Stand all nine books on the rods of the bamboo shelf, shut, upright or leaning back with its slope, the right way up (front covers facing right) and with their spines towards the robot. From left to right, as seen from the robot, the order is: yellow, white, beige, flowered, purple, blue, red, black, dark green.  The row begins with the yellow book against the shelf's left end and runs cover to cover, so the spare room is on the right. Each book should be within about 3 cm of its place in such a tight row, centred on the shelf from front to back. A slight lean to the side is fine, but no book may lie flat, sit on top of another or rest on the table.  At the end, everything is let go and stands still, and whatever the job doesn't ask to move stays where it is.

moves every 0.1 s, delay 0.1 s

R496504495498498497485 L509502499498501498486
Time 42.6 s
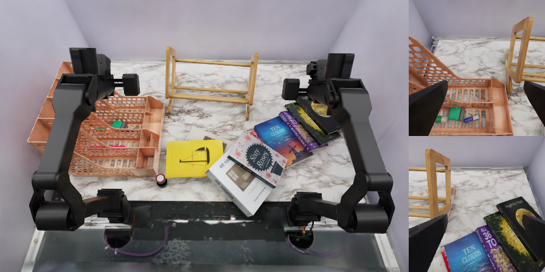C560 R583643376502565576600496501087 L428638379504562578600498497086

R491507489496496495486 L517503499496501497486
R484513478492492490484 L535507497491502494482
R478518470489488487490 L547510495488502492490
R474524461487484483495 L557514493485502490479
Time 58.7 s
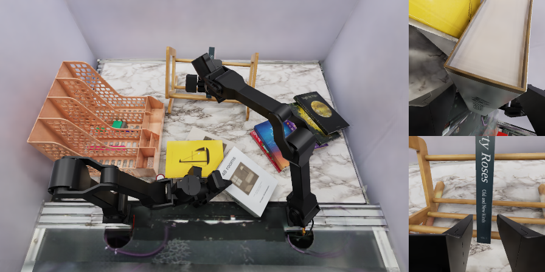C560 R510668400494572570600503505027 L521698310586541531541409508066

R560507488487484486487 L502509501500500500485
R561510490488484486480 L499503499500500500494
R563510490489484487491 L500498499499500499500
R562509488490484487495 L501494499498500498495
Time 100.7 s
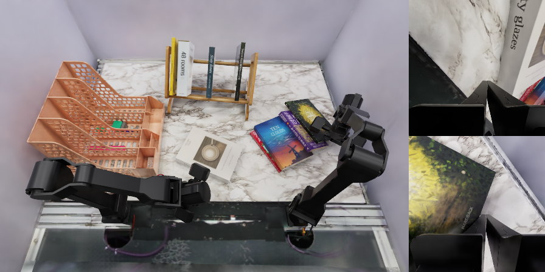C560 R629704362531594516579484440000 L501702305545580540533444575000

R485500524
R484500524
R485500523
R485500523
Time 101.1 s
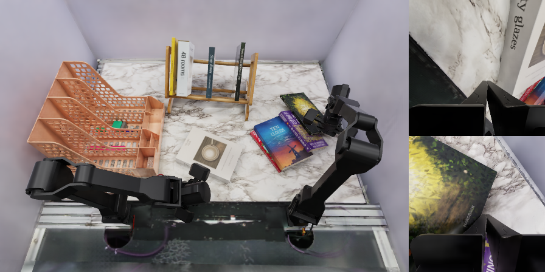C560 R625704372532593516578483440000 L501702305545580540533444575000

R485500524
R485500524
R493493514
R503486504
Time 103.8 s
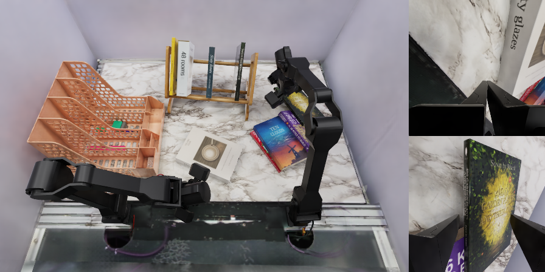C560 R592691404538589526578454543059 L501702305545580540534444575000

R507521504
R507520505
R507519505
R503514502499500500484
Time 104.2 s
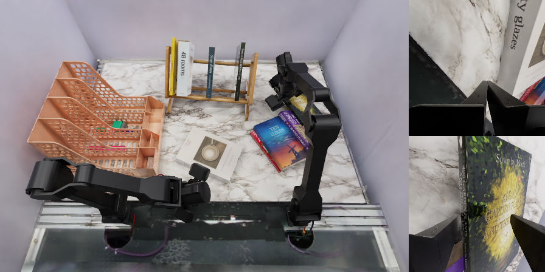C560 R595699406538589524579455541059 L501702305545580540534444575000

R499511499499500500484
R498502499500500500493
R500496500
R502492501499500500492
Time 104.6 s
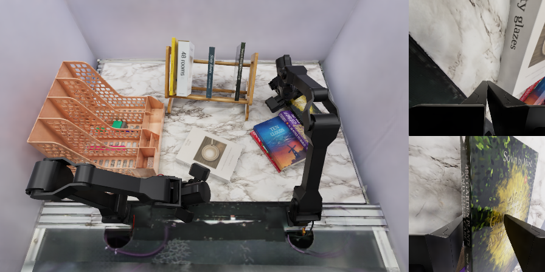C560 R596702406539589524579454541043 L501702305545580540534444575000

R503488501499500500494
R505485502500500500491
R506485502500500500494
R507483503500500500491
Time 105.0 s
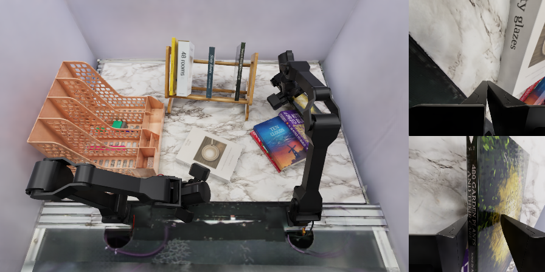C560 R597697407538589523579455541033 L501702305545580540534444575000

R509483504500500500494
R511482505500500500492
R513482506500500500494
R515483507500500500492
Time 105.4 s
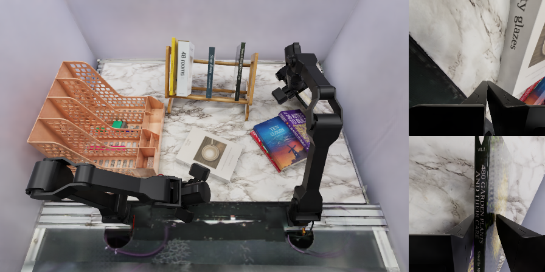C560 R601690408538589524579455541022 L501702305545580540534444575000

R516485507500500500495
R517486508500500500494
R518487508
R511493505500500500485
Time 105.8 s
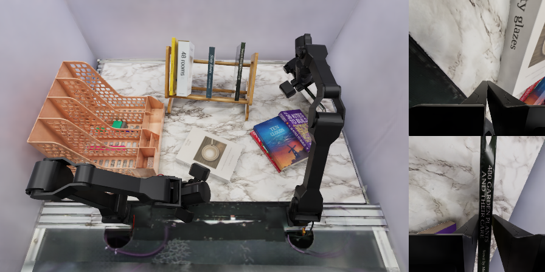C560 R608683412538589524579455541014 L501702305545580540534444575000

R504498502500500500486
R499501500500500500489
R499500500500500500490
R499501500499500500490
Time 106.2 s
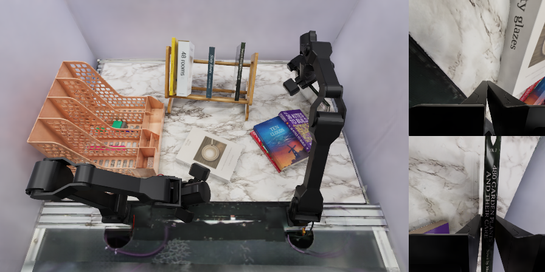C560 R610682412539589524579455541010 L501702305545580540534444575000

hold
hold
hold
hold
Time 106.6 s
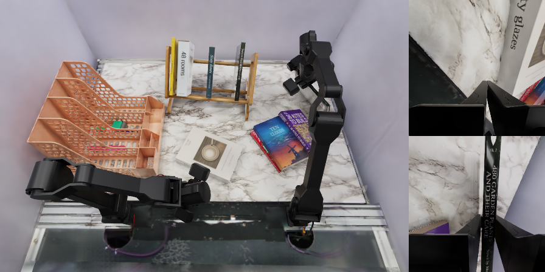C560 R610682412539589523579455541010 L501702305545580540534444575000

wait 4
R498493498
R496485497501500501490
R485474494505500504490
R476465491509501507490
R467458489513501509490
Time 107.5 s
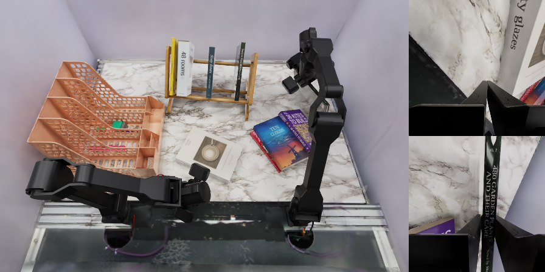C560 R607678411536590524580457541010 L501702305545580540534444575000

R463457487514501510490
R462458485515501511490
R462457484516501511490
R462458483516501512490
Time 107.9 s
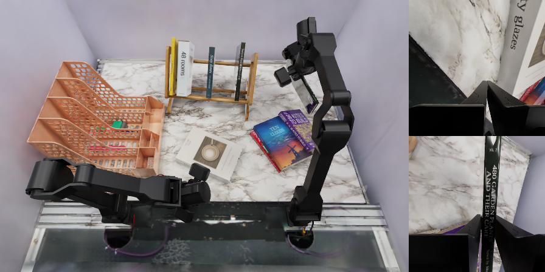C560 R590660406523588542587462531010 L501702305545580540534444575000

R462458482516502513490
R461459480517502515490
R462459479517502516490
R461461477516502518490
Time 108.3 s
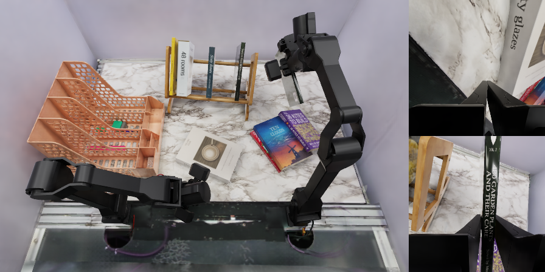C560 R574645399510579561594472521010 L501702305545580540534444575000

R460463476516503519490
R465471481513503518490
R470478486510502516490
R485488493505502509490
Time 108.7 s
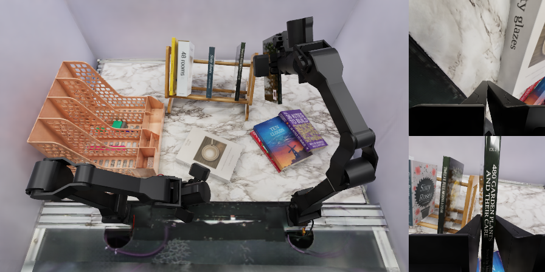C560 R559632391495566575599493513010 L501702305545580540534444575000

R496495497502501503490
R502497499
R502497500
R501497500
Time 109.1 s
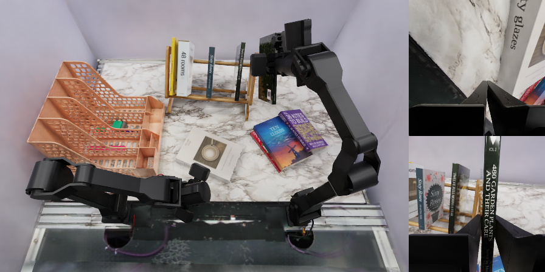C560 R556631390493564576599497512010 L501702305545580540534444575000

R501497500
R501498500
hold
hold
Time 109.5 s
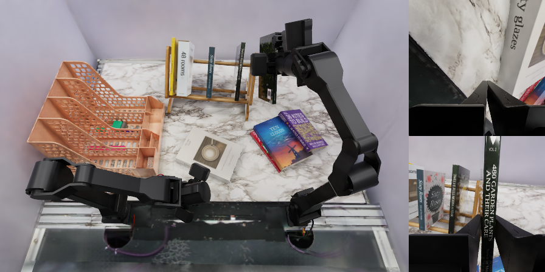C560 R556630390493563577599497512010 L501702305545580540534444575000

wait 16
R494500500500501502490
R489499499500501504490
R479499502501502508490
R472500505501503510490
R474510516502505506490
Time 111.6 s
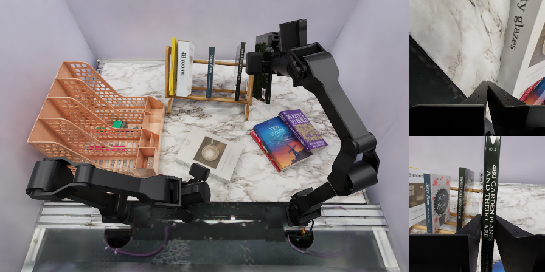C560 R551630390490562578599504510010 L501702305545580540534444575000

R480519525502505501490
R488527530501505498490
R492530530500504497490
R496531529499503497490
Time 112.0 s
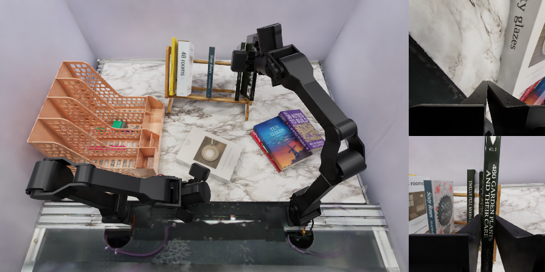C560 R543638400494560579600505503010 L501702305545580540534444575000

R497532528498503498490
R499530525498502499490
R500527523498501499490
R501522518
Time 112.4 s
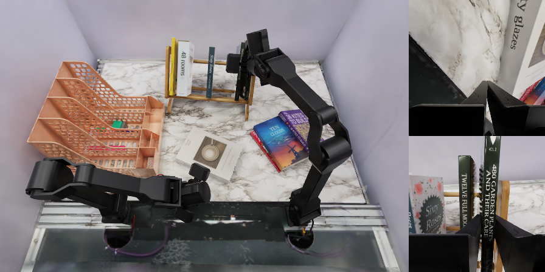C560 R542651411499563578600502500010 L501702305545580540534444575000

R501518515499500499490
R501514508
R500510503
R500506500500500500514
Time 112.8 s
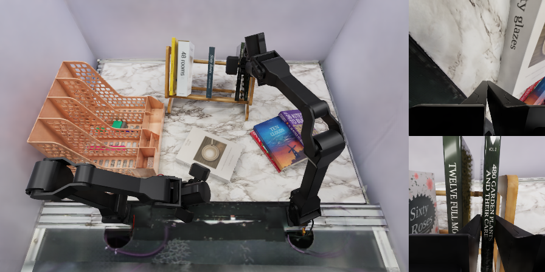C560 R543658415500564577600501499010 L501702305545580540534444575000

R500501500500500500510
R500501500500500500509
R500502500500500500495
R500502500
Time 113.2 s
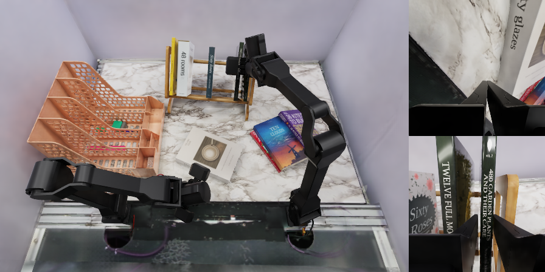C560 R543658416499563578600502499017 L501702305545580540534444575000

R500503500
hold
hold
hold
hold
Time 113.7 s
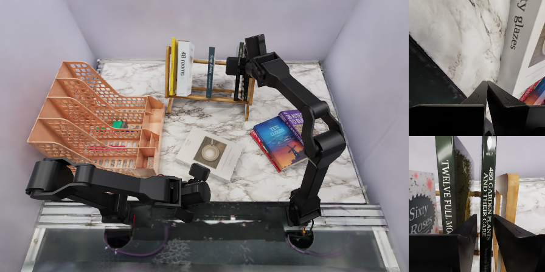C560 R543659416499563578600502499018 L501702305545580540534444575000

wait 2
R499495493
R499491486
R497486471498500500500
R496482460497501501500
R488508457488504503500
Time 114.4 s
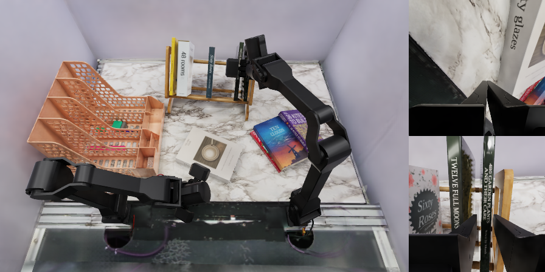C560 R542655408499564577600501500018 L501702305545580540534444575000

R480535461480507505500
R478550463475509504516
R477550463476510504516
R477548464477510504521
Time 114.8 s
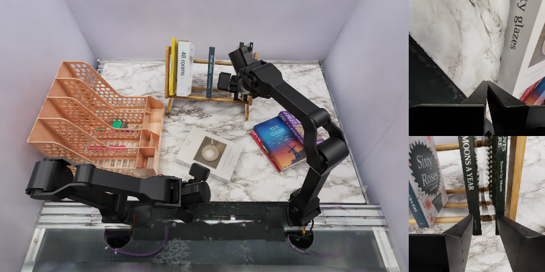C560 R535666392503582557599505488033 L501702305545580540534444575000

R477550464476510503512
R477550464476511503522
R477550464476511502513
R481541470480509502523
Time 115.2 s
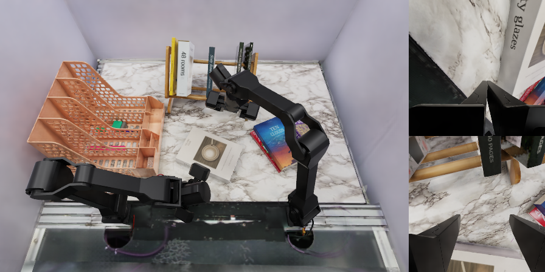C560 R525685378506596527596502472062 L501702305545580540534444575000

R484533475484507502513
R491517487492504501507
R497506496497502500500
hold
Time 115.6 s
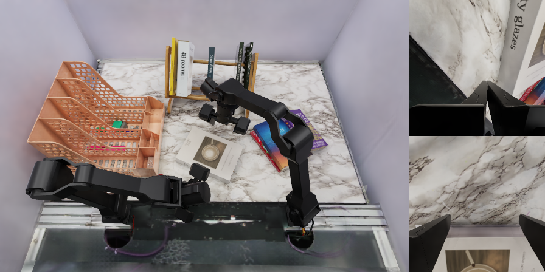C560 R520696370506599509593498463080 L501702305545580540534444575000

hold
hold
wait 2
R497509495
R496518490
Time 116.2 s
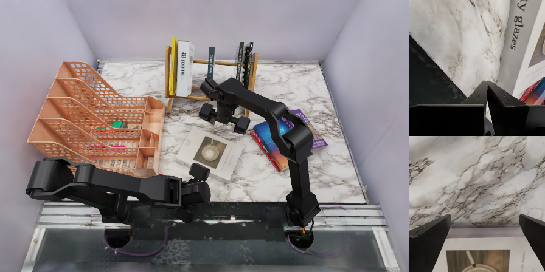C560 R520696370506599509593498463080 L501702305545580540534444575000

R494518487
R495512488499499501500
R496505489497499502500
R497501491496500502500
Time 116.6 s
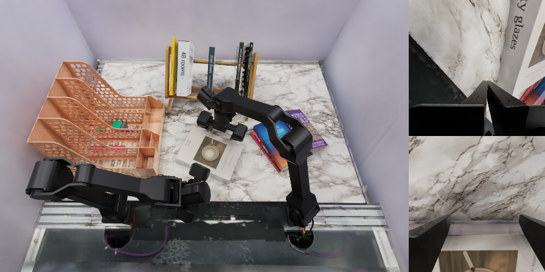C560 R518702365506600508593498463080 L501702305545580540534444575000

R498500492495500502500
R498499491494500503500
R498500491494500503500
R498500491494500503500
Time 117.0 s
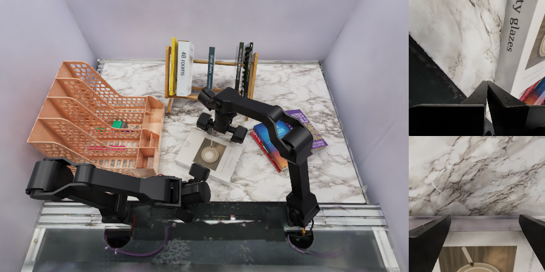C560 R517702362502600501593498463080 L501702305545580540534444575000

R498500492494500502500
R498500491494499502500
R498500491494500503500
R498501491494500503500
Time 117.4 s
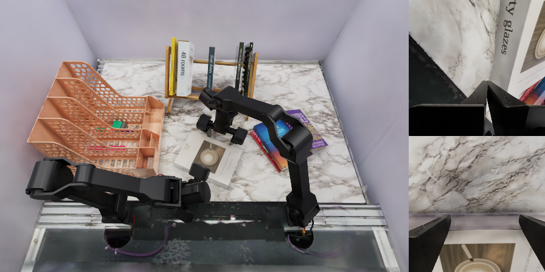C560 R516702359499600493593498464080 L501702305545580540534444575000

R499501491493500502500
R499500491494499502500
R498500491494499503500
R498501492494500503500
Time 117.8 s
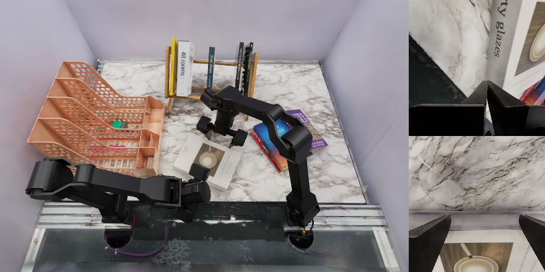C560 R516702356496599485593499464080 L501702305545580540534444575000

R499501495496500501500
R499500498
hold
hold
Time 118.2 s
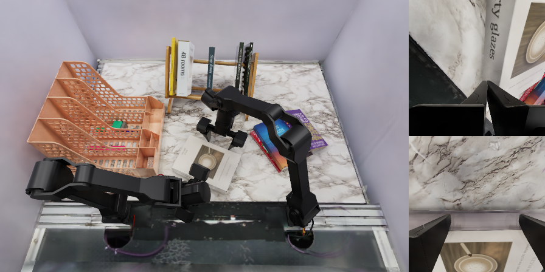C560 R515702354494598481593499464080 L501702305545580540534444575000

hold
hold
L501508503
L501517505
L502518507
